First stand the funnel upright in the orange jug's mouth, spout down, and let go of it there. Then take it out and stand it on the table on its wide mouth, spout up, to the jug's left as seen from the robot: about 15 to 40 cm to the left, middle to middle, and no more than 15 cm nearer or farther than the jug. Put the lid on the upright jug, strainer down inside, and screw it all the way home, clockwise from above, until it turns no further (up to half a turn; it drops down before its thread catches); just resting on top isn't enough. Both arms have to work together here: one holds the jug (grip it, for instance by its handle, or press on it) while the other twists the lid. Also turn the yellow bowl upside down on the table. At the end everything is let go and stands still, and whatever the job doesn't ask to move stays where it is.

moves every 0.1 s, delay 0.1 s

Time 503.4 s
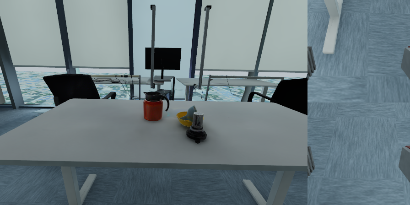C518 R593653330499568573600500501070e607638217 L399662331499568573600500502070e397637211 E500519

R500501497 L499500497
hold
hold
L498501499
L499501499
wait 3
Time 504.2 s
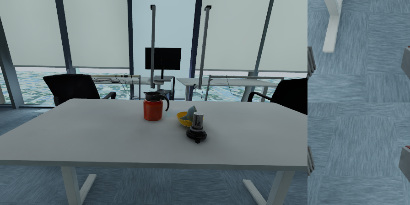C518 R593653329499569573600500501070e607636215 L400661330499568573600500502070e398636210 E500519

R500493500e500493500 L500493500e500493500
R500486500e500486500 L500486500e500486499
R500482500e500482500 L500482500e500482500
R500482500e500482500 L500482500e500482499
R500482500e500482500 L500482500e500482499
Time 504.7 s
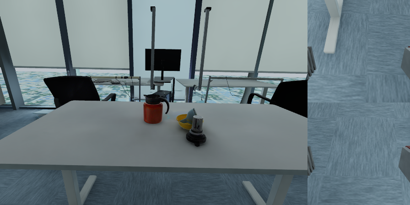C518 R598654333499569572600500502070e612638218 L404662333498568573600500502070e402637213 E500519

R499482500e500483500 L500482500e500482500
R500482500e500483500 L500483500e500482499
R500482500e500483500 L500483500e500482499
R500482500e500482500 L500482500e500482500
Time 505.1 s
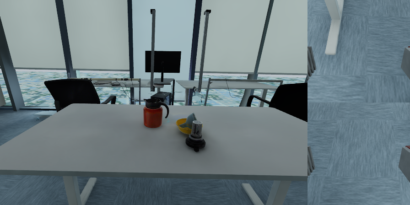C517 R592654327500569572600500500070e604638212 L399662331500568573600500500070e395637210 E500519

R500482500e500482500 L500482500e500482500
R500482500e500482500 L499482500e500482500
R500482500e500482500 L500482500e500482500
R500482500e500482500 L500482500e500482500
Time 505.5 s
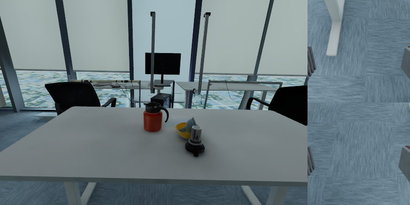C518 R591650326499569572600500501070e605634212 L397658326498568573600500502070e395634206 E500519

R500482500e500483500 L500482500e500482500
R500482500e500483500 L500482500e500482500
R500482500e500482500 L500482500e500482500
R500482500e500482500 L500482500e500482500
